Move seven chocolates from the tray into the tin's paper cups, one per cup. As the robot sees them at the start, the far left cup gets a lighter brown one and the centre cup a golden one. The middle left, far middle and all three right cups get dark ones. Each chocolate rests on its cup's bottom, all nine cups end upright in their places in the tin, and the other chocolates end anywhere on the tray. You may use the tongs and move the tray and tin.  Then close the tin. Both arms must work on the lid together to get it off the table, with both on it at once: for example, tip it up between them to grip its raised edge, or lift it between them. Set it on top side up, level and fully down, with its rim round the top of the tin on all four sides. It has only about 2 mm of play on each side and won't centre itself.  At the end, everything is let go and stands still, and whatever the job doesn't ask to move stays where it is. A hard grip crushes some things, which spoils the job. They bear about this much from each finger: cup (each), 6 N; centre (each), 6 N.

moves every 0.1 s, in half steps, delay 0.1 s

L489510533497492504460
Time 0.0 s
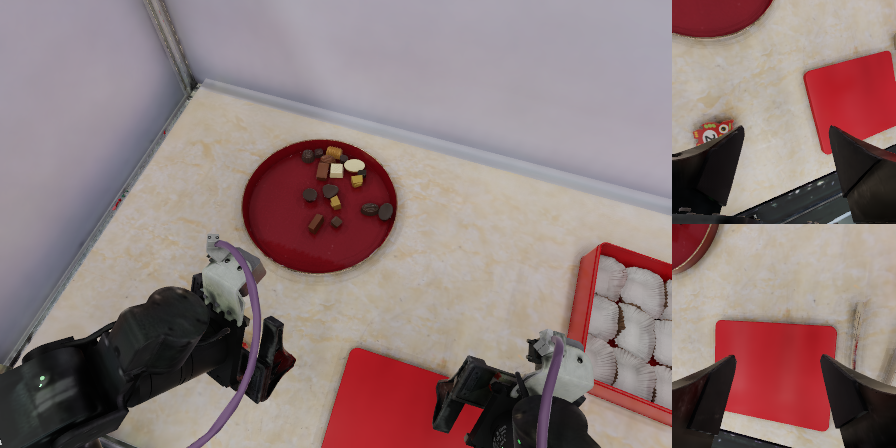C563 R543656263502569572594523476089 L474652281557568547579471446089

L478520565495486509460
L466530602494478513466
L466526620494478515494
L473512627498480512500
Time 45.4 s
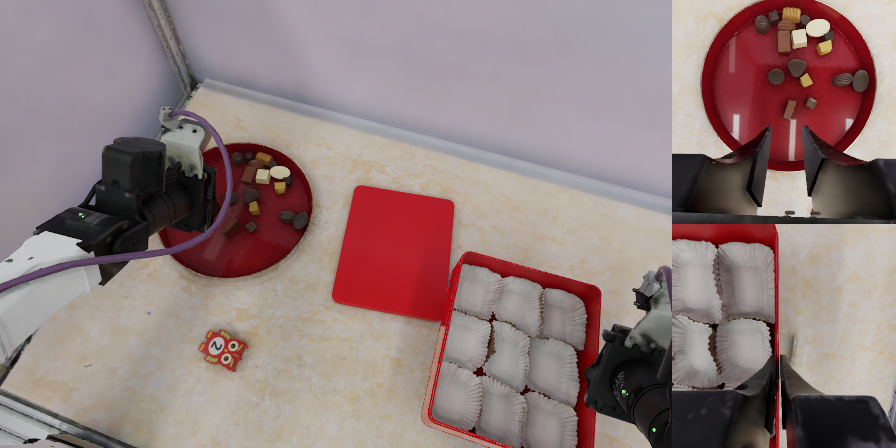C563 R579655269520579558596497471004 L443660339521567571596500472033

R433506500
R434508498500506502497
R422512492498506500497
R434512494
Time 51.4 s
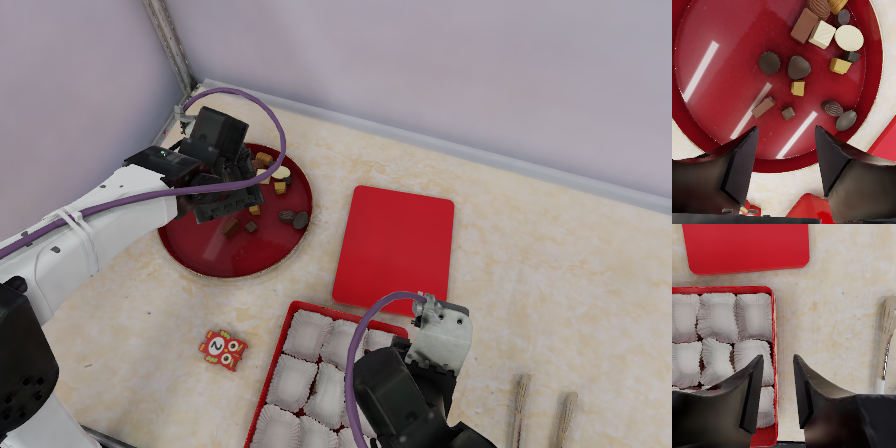C563 R529660271520577561596497472031 L452672344491586550593489535060

R563496605498462502500 L500542476465444503500
R554496613500458502500 L498542475465444503500
R551494617501458504500 L496542471467448503500
R551490619503458505500 L493540467467450505500
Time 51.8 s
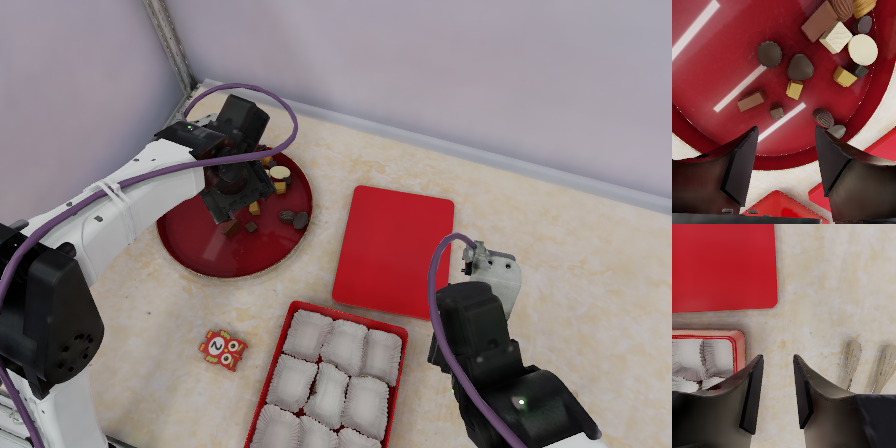C563 R544660287516578560598496479031 L455676346484592536581491558060

R553488619503458505500 L489530464473464506500
R555490618503458505500 L489520468479476507500
R555490616505458505500 L485514465485486508500
R556492612503458505500 L488510470487492508500
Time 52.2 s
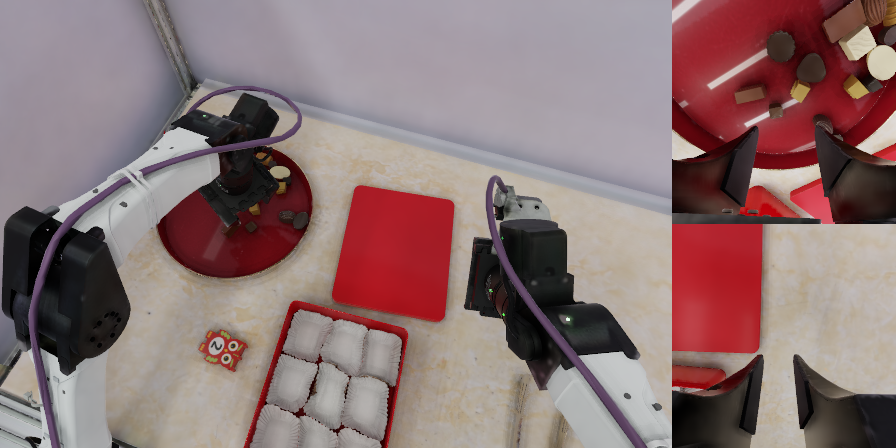C563 R557660307509578562599497489031 L455679344480594527573496569060

R551494603501460504500 L489510476489496506500
R546496594501462504500 L489510478489498506500
R518500553497466504500 L491510482491498507500
R495504517495472505500 L494508487493498505500
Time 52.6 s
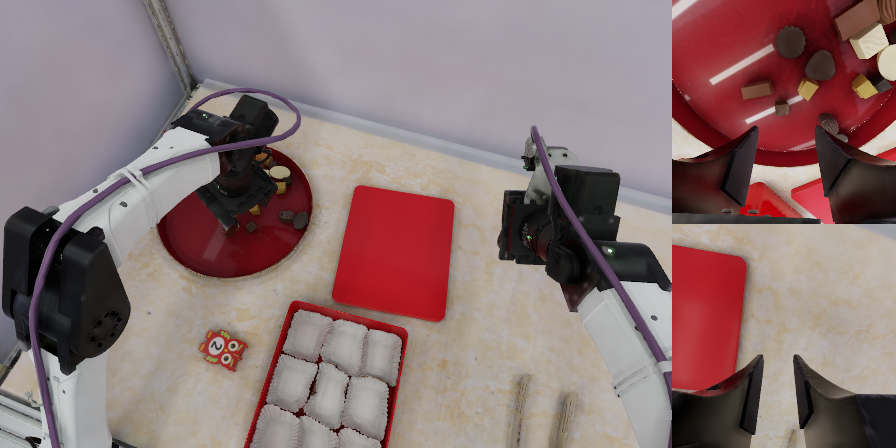C563 R569658323505576565600496497031 L454679343479595524572498570060

R477504494495478505500 L497506493
R471498494499482506500
R474496498501484506500
R474494498501484506500 L497498504
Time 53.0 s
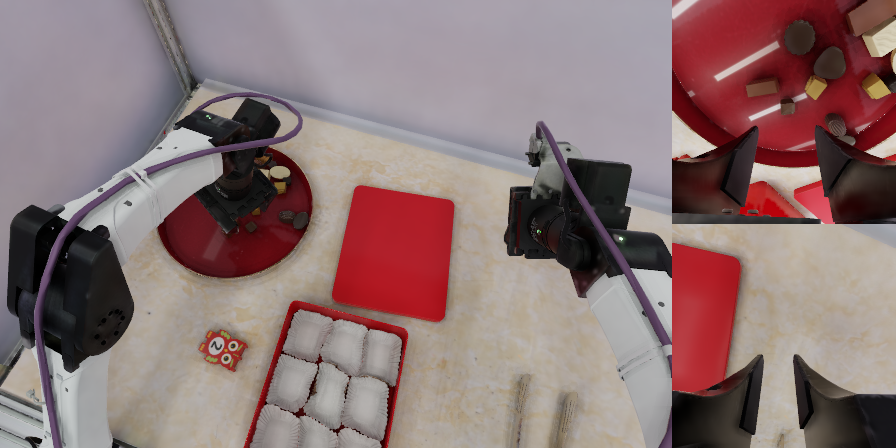C563 R571660324502577563600496502031 L454680341478595522571501570060

R476494498501486506500 L497498504
R482496497501490504500
R488494498
R492494499
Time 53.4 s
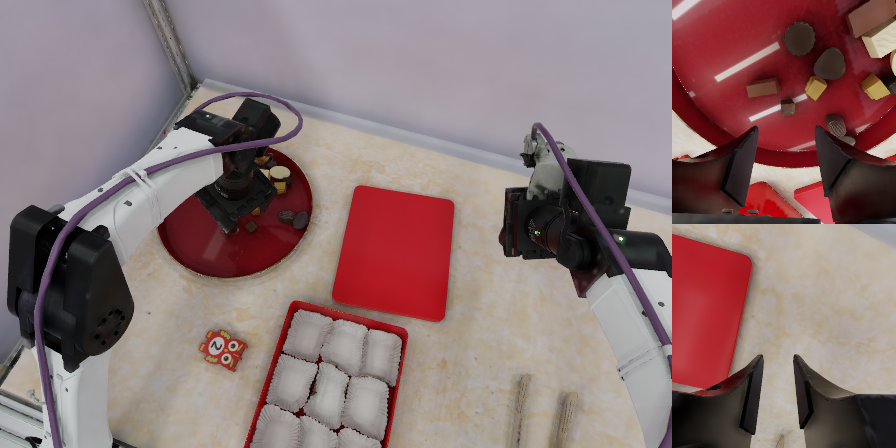C563 R568660324496577563600499508031 L453680342477595522571501570060

R496496499
R500496498
R502496498
R502496498
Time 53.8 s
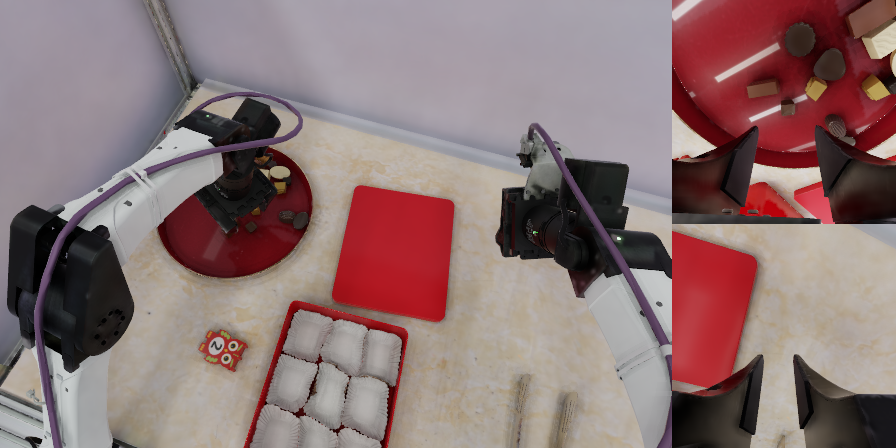C563 R567660324495577563600499509031 L453680342477595522571501570060

R502496498
R504496499
R502496498
R502496498
R502496498
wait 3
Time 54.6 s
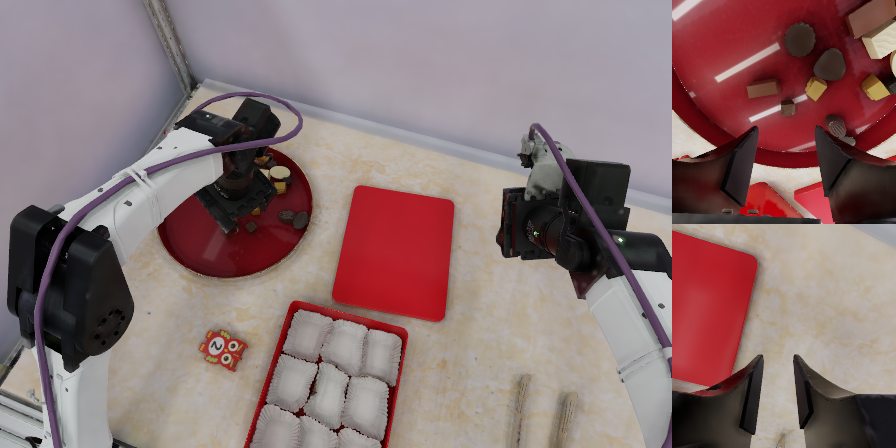C563 R567659323495577564600499509031 L453680342477595522571501570060

hold
hold
L497516504500502500471
L495528507500502500471
L493530507500500500479
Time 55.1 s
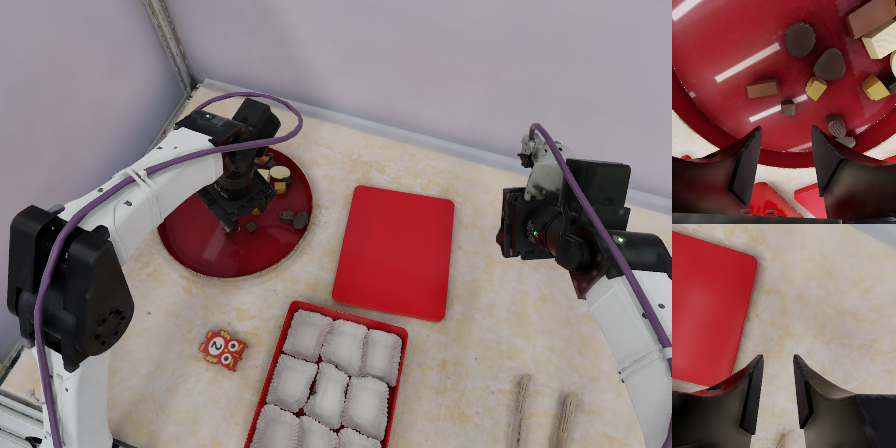C563 R567659323495577564600499509031 L453680342477595522571501570032

L493540507
L497542506
L497546506
L495542503
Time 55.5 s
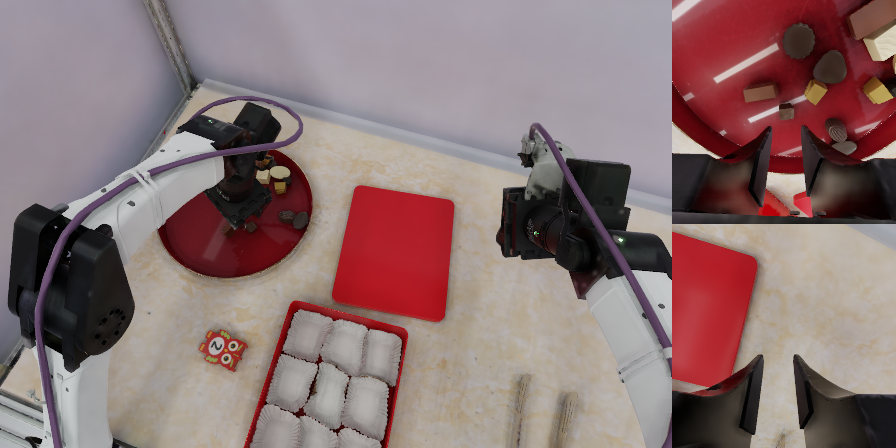C563 R567659323495577564600499509031 L454684342477595522571500570031

L495538503
L495536503
L495536505
L495538503
